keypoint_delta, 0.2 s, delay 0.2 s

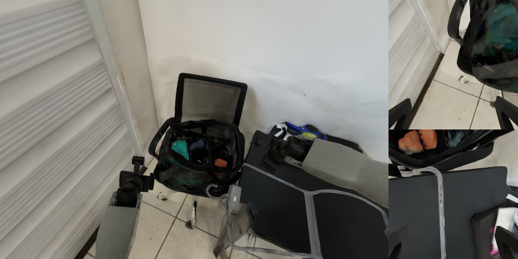R 314 651 472, -4 86 50, 52 -41 75, 89. L -223 737 429, -7 64 77, 99 14 -3, 89. Base. Head 0 47. Camera 849, 1 72 69, 100 -1 0

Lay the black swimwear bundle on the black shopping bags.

R500500500 B520500517
